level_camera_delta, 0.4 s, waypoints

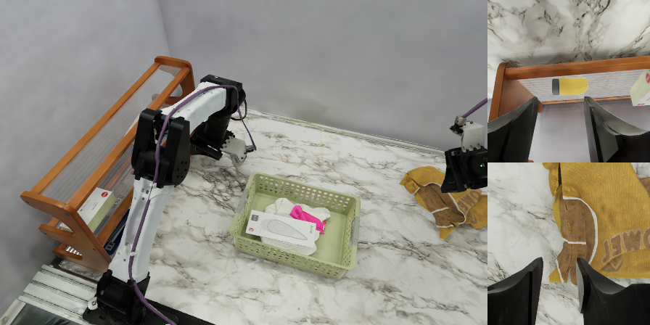R 531 631 483, -14 84 52, 97 1 25, 35. L -135 672 656, -27 96 9, -40 -3 -92, 47. Camera 753, 0 75 66, 100 0 0

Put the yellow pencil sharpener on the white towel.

R500500500500500500501 L492490503503502503499
